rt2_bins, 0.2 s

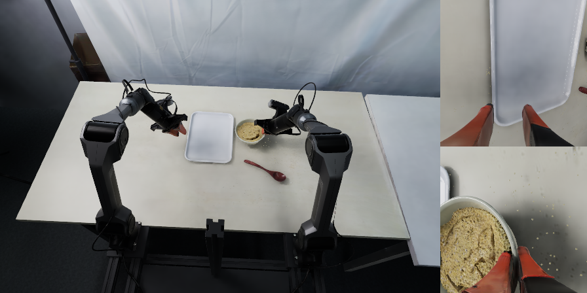R 451 -167 50, 31 39 -87, 8 -92 -39, 6. L 389 172 92, 3 -51 -86, -1 -86 51, 25. Camera -195 -21 931, 53 3 -85, 7 -100 1

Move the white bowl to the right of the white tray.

0 128 127 128 127 126 128 193 128 128 128 128 128 129 193
